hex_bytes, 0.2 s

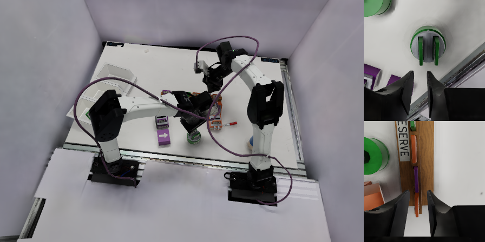R 154 784 602, -52 85 7, 10 -2 99, 26. L 57 792 380, 28 94 18, 54 -1 -84, 21. Camera 891, 2 88 47, 100 -2 0

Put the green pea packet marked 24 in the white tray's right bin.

7FA8057FE8038097FCB077D17F7885808805805BC0
